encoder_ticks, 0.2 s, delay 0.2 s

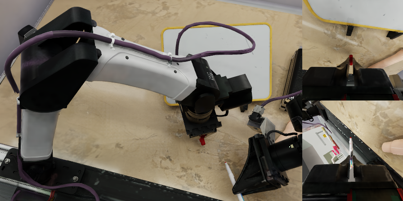R joints 20 68 30 -53 -49 5, 60 -145 92, -29 70 -65, 12 -65 -75, 9. L joints -64 111 76 -44 -15 -89, 187 -45 45, 30 -5 -95, 42 -89 18, 10. Camera -137 4 696, 50 12 -86, 25 -97 1
2278,2824,2388,1444,1486,2104,9,1324,3312,2916,1545,1876,1041,10

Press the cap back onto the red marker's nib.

2269,2785,2390,1489,1497,2087,0,1329,3160,2771,1802,1885,1045,0
